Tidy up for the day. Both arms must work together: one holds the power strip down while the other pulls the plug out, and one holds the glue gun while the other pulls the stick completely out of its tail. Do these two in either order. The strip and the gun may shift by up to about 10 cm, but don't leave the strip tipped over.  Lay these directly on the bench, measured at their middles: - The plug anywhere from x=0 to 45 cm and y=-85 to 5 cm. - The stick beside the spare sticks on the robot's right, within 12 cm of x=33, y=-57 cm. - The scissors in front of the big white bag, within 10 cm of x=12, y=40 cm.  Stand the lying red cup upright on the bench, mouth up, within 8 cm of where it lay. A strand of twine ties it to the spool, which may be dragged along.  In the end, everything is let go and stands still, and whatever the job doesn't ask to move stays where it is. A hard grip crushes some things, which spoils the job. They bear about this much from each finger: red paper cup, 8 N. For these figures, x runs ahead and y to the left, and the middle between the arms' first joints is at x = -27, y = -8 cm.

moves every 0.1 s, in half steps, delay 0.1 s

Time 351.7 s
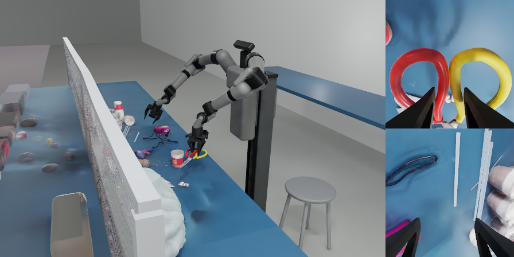C520 R425687779451586511413450502059e509595809 L501690652493599485589499455031e567584627

L520514443
L520518454502502501490
L525526447502506501490
L532532433500504500490
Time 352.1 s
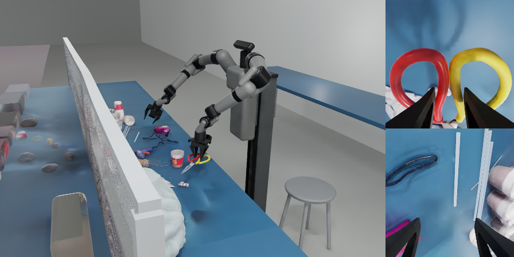C520 R425687779451586511413450502059e509595809 L504693641492599485588500453031e572583626

L525524447
L524522457501504498490
L524528449503506499490
L530532434500504500490
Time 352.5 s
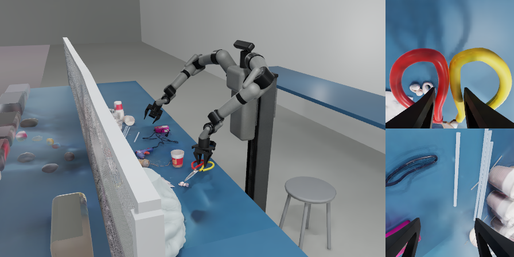C520 R425687779451586511413450502059e509595809 L509697630493599485587499451031e575584626

L526524450
L519520458502504501490
L521522448502506501490
L527530431500504500490
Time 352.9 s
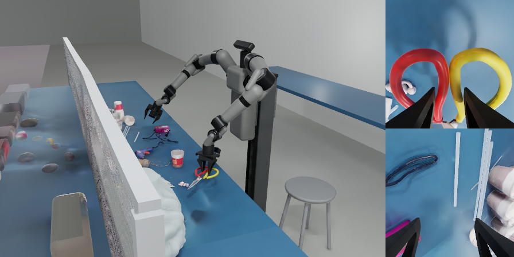C520 R425687779451586511413450502059e509595809 L513701619492599485586499449031e576586625

L524522456
L520524462
L516528466502504501490
L517532457
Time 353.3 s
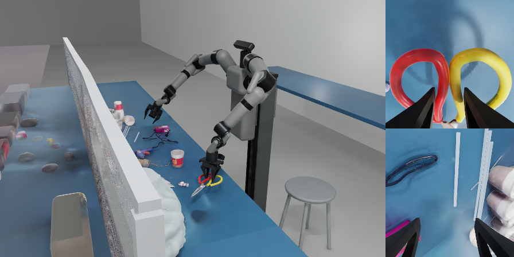C520 R425687779451586511413450502059e509595809 L517706609492598484586499448031e576588624

L518528472503504499490
L511522481
L505522493
L503522499
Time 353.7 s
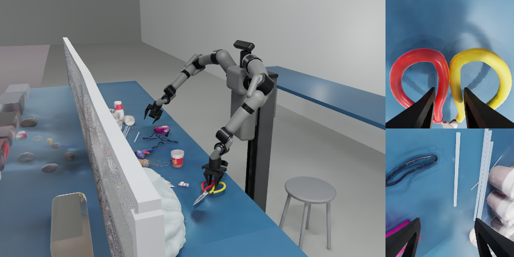C520 R425687779451586511413450502059e509595809 L520710603492598484585498448031e575591624

L502520501
L502518501
L501514498
L500514500
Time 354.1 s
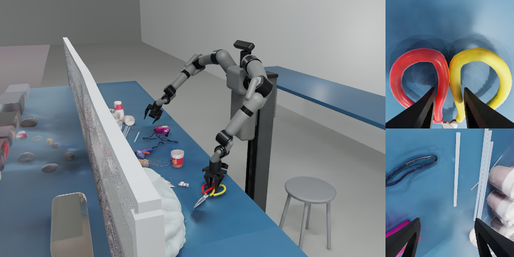C520 R425687779451586511413450502059e509595809 L520714603493599485585498447031e573594623

L501514498
L501514498
L501512498
L501506498
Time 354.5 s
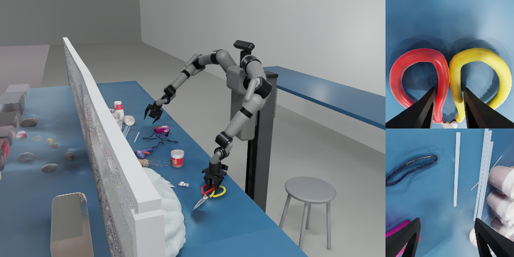C520 R425687779451586511413450502059e509595809 L520716603493599485585498447031e572595623

hold
hold
hold
hold
hold
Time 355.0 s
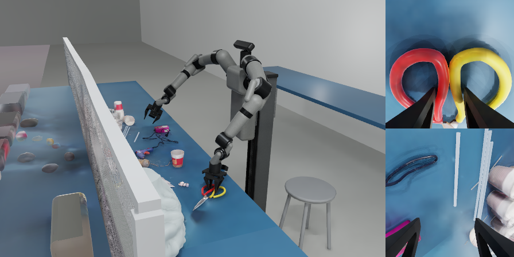C520 R425687779451586511413450502059e509595809 L520716603493599485585499447031e572595623

L500502500500502500519
L500502500500500500519
L502502501500500500517
L501502503
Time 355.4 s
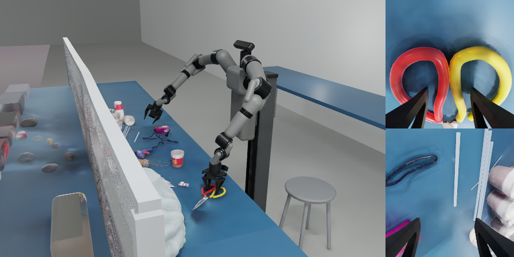C520 R425687779451586511413450502059e509595809 L520716602492599485584499446046e572596623

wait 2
L503502503
L504474501
L502444501
L504406499500500500516
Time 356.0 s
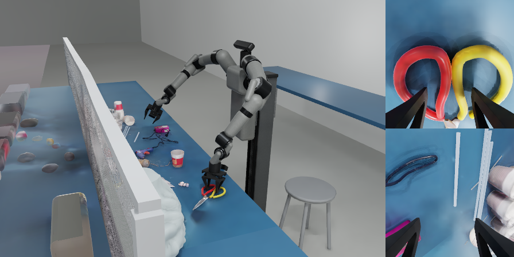C520 R425687779451586511413450502059e509595809 L519713603491599486584500446048e574594624

L518390496499500497516
L522408497498500499519
L520430497498498499512
L518466502499498497506
